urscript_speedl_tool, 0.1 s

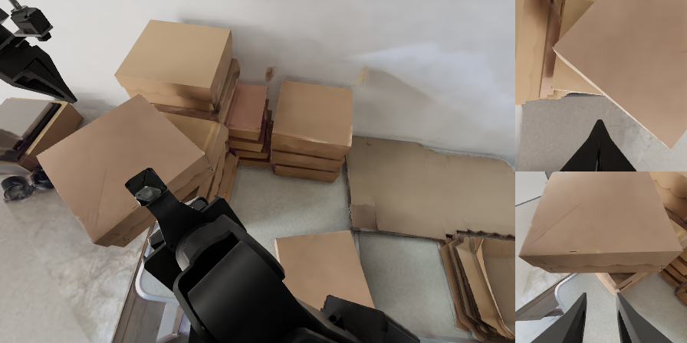R -113 312 106, -57 59 57, 70 -1 71, 29. L -328 276 309, 45 89 -7, -9 -4 -100, 0. Base. Camera 692, 0 86 50, 100 0 0

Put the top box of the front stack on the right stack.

speedl(in_tool([0.039, -0.007, 0.029, -0.02, 0.30, 0.04]), a=5) # right
rq_move(179) # right
speedl(in_tool([-0.033, -0.010, 0.011, 0.09, -0.10, 0.02]), a=5) # left
rq_move(255) # left
set_base([0.000, 0.000, 0.00])
